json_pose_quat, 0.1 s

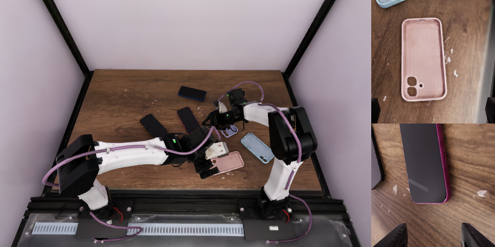R 359 -98 54, 13 71 -69, 17 -70 -69, 41. L 156 -102 119, 14 -61 -78, -97 -24 2, 88. Camera -148 4 845, 54 0 -84, 1 -100 1
{"right": {"position": [0.359, -0.098, 0.054], "rotation": [0.381, -0.918, -0.054, -0.094], "gripper": 0.041}, "left": {"position": [0.156, -0.102, 0.119], "rotation": [0.212, 0.744, -0.578, 0.258], "gripper": 0.088}}

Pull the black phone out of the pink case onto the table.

{"right": {"position": [0.347, -0.111, 0.098], "rotation": [0.386, -0.915, -0.058, -0.105], "gripper": 0.042}, "left": {"position": [0.163, -0.091, 0.160], "rotation": [0.222, 0.741, -0.563, 0.291]}}
